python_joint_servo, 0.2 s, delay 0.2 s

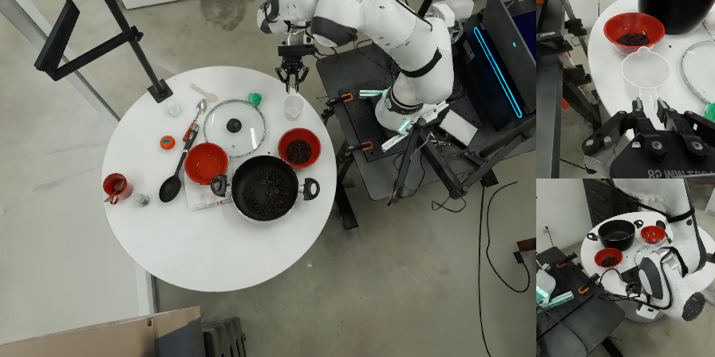R joints -20 46 -34 -124 63 102 2, 312 -229 75, 21 74 -64, 96 -26 1, 25. Camera 626 450 1430, -8 -26 -96, -95 31 0
arm.servo_j([-0.355, 0.809, -0.596, -2.156, 1.093, 1.786, 0.032])
arm.gripper.move(0.025)

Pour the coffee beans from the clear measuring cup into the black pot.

arm.servo_j([-0.359, 0.805, -0.592, -2.153, 1.075, 1.787, 0.043])
arm.gripper.move(0.000)
